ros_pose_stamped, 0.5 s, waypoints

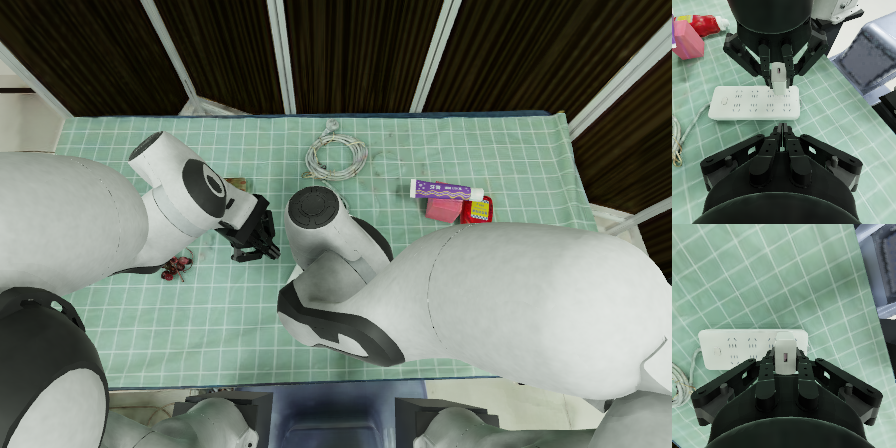R 327 51 90, -1 0 -100, -92 40 1, 27. L 364 154 106, -22 -49 -84, -91 41 0, 1. Camera 124 24 852, 38 -1 -92, 4 -100 2
right_pose: {position: {x: 0.3268, y: 0.0512, z: 0.0895}, orientation: {x: 0.550, y: -0.835, z: -0.002, w: 0.003}}
right_gripper: {position: 0.0266}
left_pose: {position: {x: 0.3643, y: 0.1540, z: 0.1063}, orientation: {x: 0.522, y: -0.806, z: 0.153, w: 0.235}}
left_gripper: {position: 0.0014}

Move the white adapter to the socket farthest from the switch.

right_pose: {position: {x: 0.3098, y: 0.0576, z: 0.0852}, orientation: {x: 0.548, y: -0.836, z: -0.001, w: 0.003}}
right_gripper: {position: 0.0004}
left_pose: {position: {x: 0.3654, y: 0.2113, z: 0.1157}, orientation: {x: 0.534, y: -0.826, z: 0.098, w: 0.149}}
left_gripper: {position: 0.0000}
